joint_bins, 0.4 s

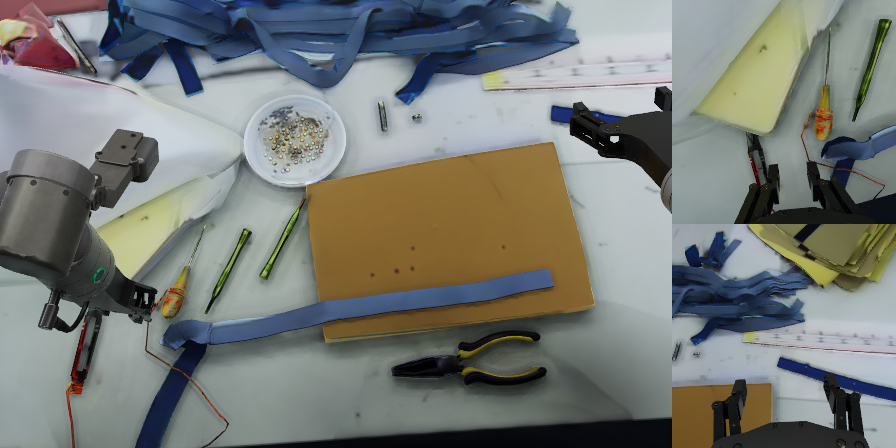R joints -9 20 -1 -124 28 61 -12, 466 -245 165, 80 7 -60, 10 -99 2, 72. L joints -81 58 108 -105 -138 49 53, 340 243 56, 0 0 -100, -30 -96 0, 27. Camera 120 49 856, 34 -3 -94, -8 -100 0

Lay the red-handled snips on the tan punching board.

128 128 128 128 128 128 128 255 129 143 129 123 133 128 124 98
